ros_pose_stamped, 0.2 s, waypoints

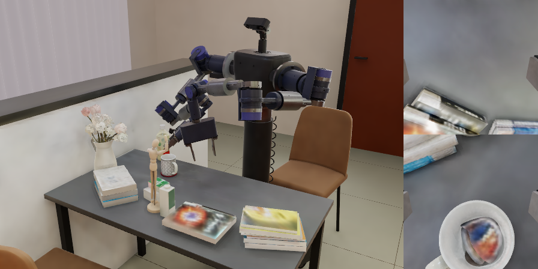R 454 -144 151, 70 -23 -68, -47 -86 -19, 90. L 410 144 196, -17 11 -98, -90 39 20, 89. Camera 1327 1480 891, -53 -78 -34, -83 56 0
right_pose: {position: {x: 0.4539, y: -0.1442, z: 0.1507}, orientation: {x: 0.877, y: -0.263, z: 0.402, w: 0.011}}
right_gripper: {position: 0.0900}
left_pose: {position: {x: 0.4097, y: 0.1442, z: 0.1964}, orientation: {x: 0.543, y: -0.833, z: -0.091, w: 0.040}}
left_gripper: {position: 0.0895}

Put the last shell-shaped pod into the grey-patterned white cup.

right_pose: {position: {x: 0.5096, y: -0.2426, z: 0.1966}, orientation: {x: 0.873, y: -0.336, z: 0.344, w: 0.087}}
left_pose: {position: {x: 0.4120, y: 0.1447, z: 0.1975}, orientation: {x: 0.545, y: -0.833, z: -0.089, w: 0.040}}
left_gripper: {position: 0.0900}
